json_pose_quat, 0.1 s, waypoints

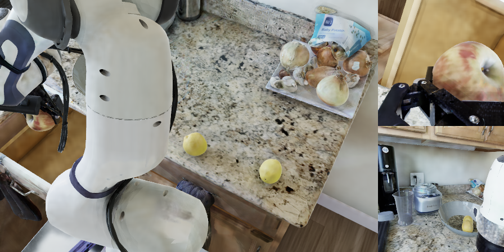R 202 476 45, 0 0 -100, -35 94 0, 80. Camera -168 -206 846, 54 31 -78, 49 -87 0
{"arm": {"position": [0.202, 0.476, 0.045], "rotation": [0.000, -0.177, 0.984, 0.001], "gripper": 0.080}}

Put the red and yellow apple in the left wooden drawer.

{"arm": {"position": [0.203, 0.479, 0.045], "rotation": [-0.001, -0.183, 0.983, -0.001], "gripper": 0.040}}
